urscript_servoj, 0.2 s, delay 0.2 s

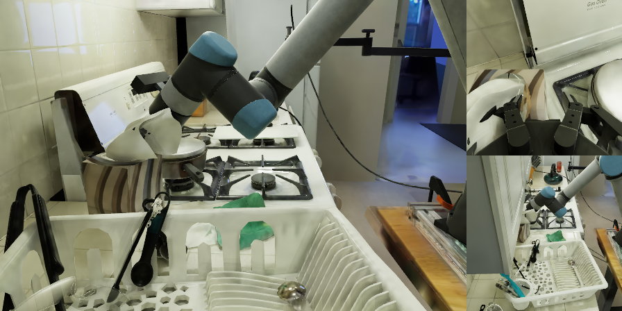R joints -217 -62 112 -182 -93 3, 627 -314 123, 50 -43 -75, -65 -76 -1, 58. Camera 631 474 365, -25 -92 -31, -97 26 0
servoj([-3.7816, -1.0787, 1.9558, -3.1713, -1.6149, 0.0569])
rq_move(81)

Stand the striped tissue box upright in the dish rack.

servoj([-3.7801, -1.0663, 1.9463, -3.1799, -1.6147, 0.0505])
rq_move(202)
